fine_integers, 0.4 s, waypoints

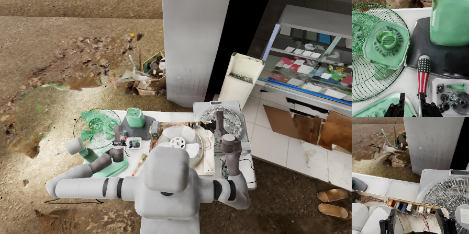R 455 -226 271, 79 33 -52, 29 -94 -15, 70. L 389 370 98, 65 22 -73, 14 -98 -17, 25. Camera -157 -31 1347, 51 0 -86, 2 -100 1
45499,-22620,27134,-25050,-2725,-13635,7020,38897,36995,9769,-27391,-1070,-10466,2462

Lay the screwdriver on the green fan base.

45500,-22608,27160,-25057,-2729,-13623,7020,44454,35826,5582,-28957,520,-12409,4596
